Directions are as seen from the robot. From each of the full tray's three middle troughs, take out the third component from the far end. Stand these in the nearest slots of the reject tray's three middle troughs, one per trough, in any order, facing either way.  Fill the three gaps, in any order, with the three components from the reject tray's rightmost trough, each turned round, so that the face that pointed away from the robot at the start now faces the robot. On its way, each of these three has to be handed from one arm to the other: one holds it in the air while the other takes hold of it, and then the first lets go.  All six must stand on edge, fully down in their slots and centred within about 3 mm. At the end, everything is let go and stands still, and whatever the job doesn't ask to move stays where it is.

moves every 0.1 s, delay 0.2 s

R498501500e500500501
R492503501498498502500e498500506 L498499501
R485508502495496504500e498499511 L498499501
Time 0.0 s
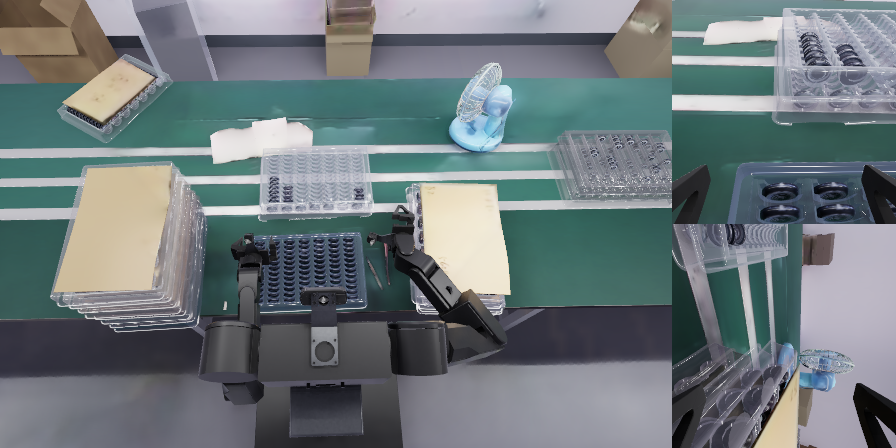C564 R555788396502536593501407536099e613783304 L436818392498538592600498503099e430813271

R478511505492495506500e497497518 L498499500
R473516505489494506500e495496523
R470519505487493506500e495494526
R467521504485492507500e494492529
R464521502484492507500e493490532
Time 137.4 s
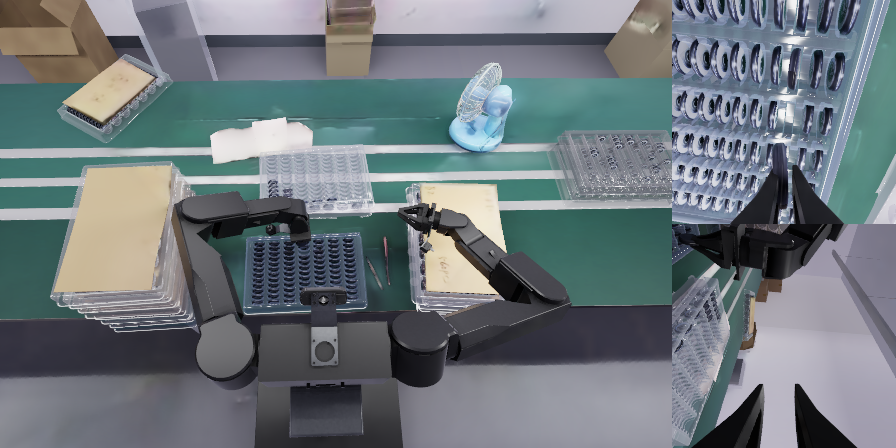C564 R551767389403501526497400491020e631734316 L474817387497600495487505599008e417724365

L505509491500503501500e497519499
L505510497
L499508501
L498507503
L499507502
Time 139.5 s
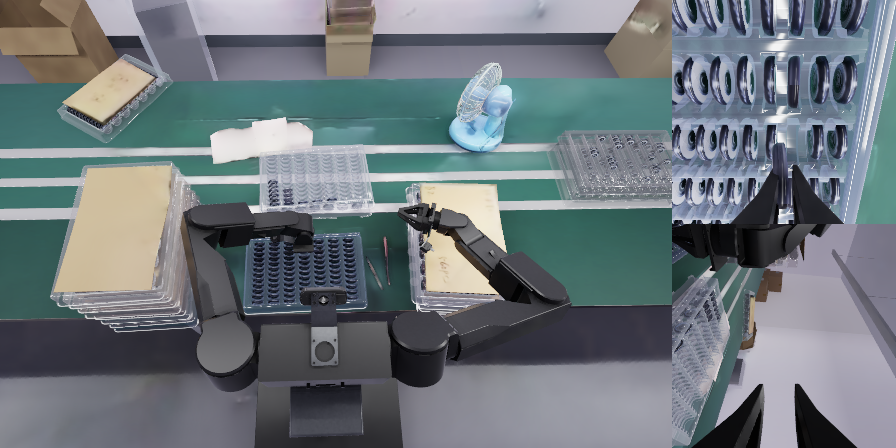C564 R551767390403501526497400491020e631734316 L475826384491600500494500600008e418734365

L501505500
L501510500
L501513498
L501514498
L503514500
L503514500
L501510500
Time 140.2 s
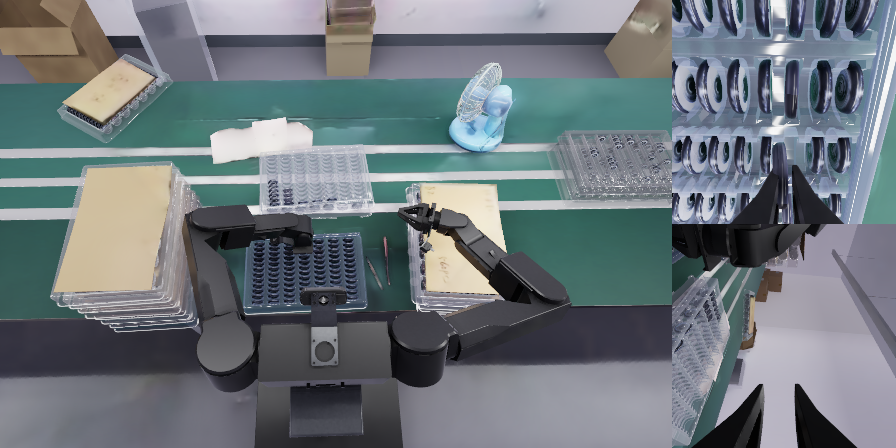C564 R551767390403501526497400491020e631734316 L475831385492600500493499600008e418737365

L500509499
L500509500
L500510499
L500510500e504509499
L500507500e503507499
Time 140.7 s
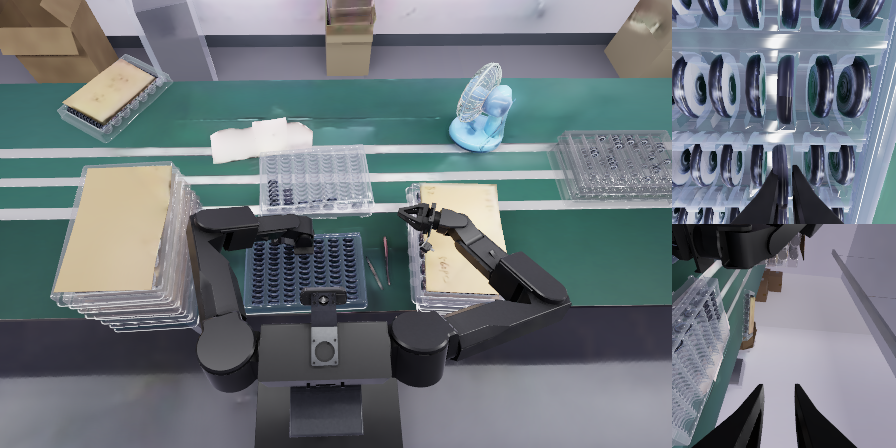C564 R551767390403501526497400491020e631734316 L475835386492600500493499600008e420739365

L500502499
L500496500
L501496500
L502497499
L502498498
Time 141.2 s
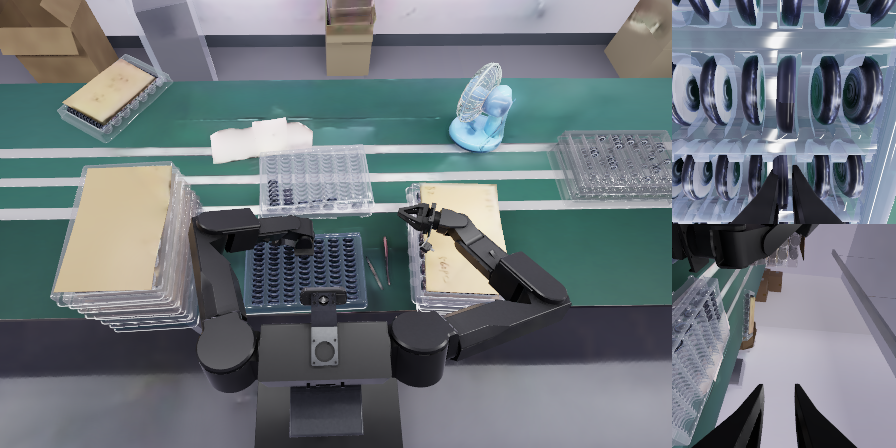C564 R551767390403501526497400491020e631734316 L475836386492600500494499600008e421741365

L502498498
L502498498
hold
hold
L500499500499500500514
L500499500499500500507
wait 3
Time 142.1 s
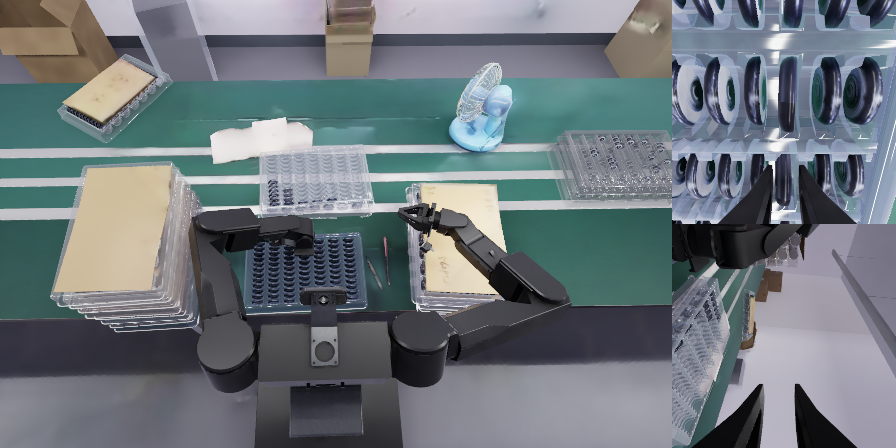C564 R551767390403501526497400491020e631734316 L475836385491600499494500600015e421741365

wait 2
L500496501
L500493502
L500487503
L500483502
L501471500
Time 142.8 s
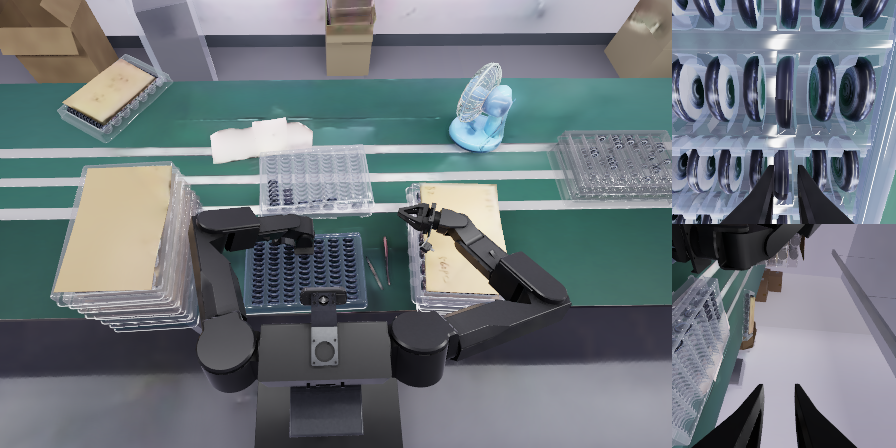C564 R551767390403501526497400491020e631734316 L475834386491600499494500600015e420738365

L500462500
L502460501
L502463500
L502479497
L501493498
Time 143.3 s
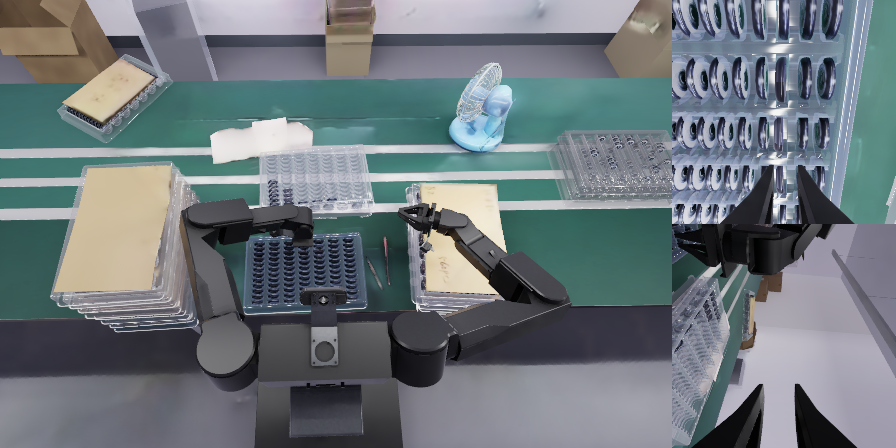C564 R551767390403501526497400491020e631734316 L475818386490600498494501600015e417730365

L500500498
L499501498
L499501498
L499501498
hold
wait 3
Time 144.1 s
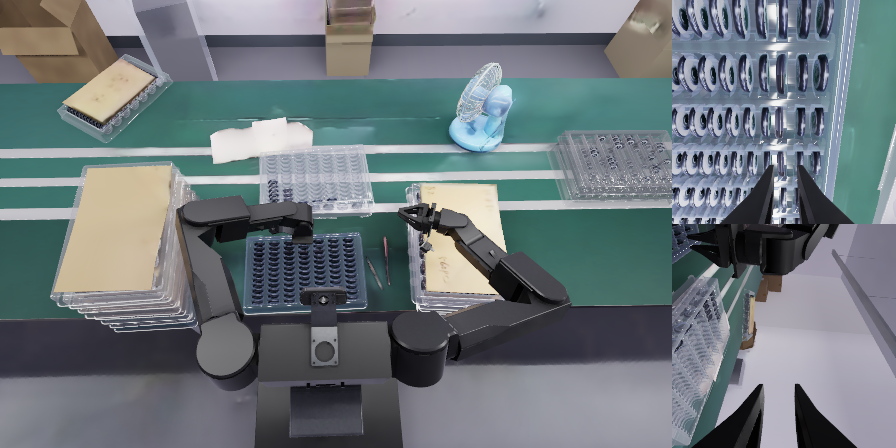C564 R551767390403501526497400491020e631734316 L475815387491600499495500600015e416728365

hold
hold
hold
hold
hold
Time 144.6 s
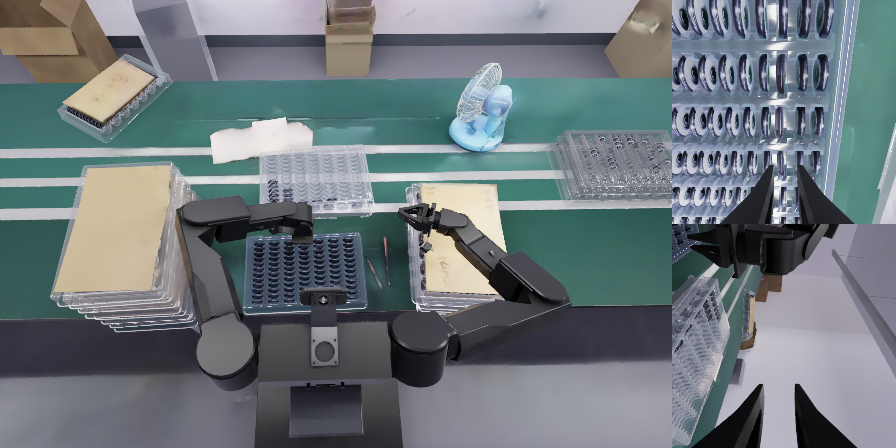C564 R551767390403501526497400491020e631734316 L475815387491600499494500600015e416728365

hold
hold
hold
hold
hold
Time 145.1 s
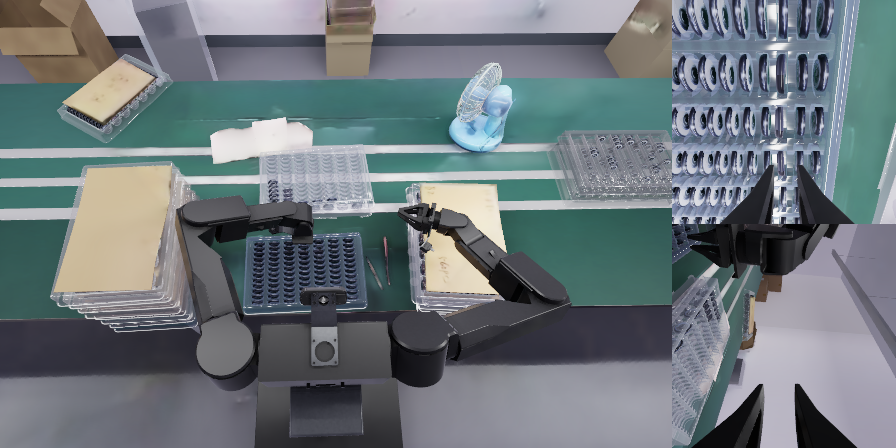C564 R551767390403501526497400491020e631734316 L475815387491600499494500600015e416728365

done
